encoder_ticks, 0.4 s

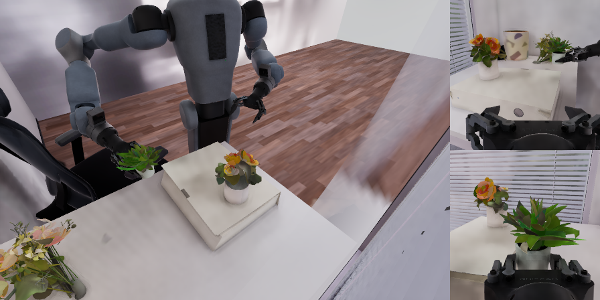R joints -126 40 64 113 50 13 -29, 356 -351 114, 83 48 -28, 50 -87 -1, 50. L joints 111 -62 -38 -142 -12 13 40, 253 31 143, 52 -80 -32, -84 -54 0, 103. Camera 903 -339 592, -71 33 -63, 42 91 0
616,2507,2781,3337,2622,2197,1721,50,3306,1347,1620,435,1916,2196,2505,103

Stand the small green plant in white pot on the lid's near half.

698,2347,2698,3343,2637,2200,1656,8,3306,1347,1620,435,1916,2196,2505,103
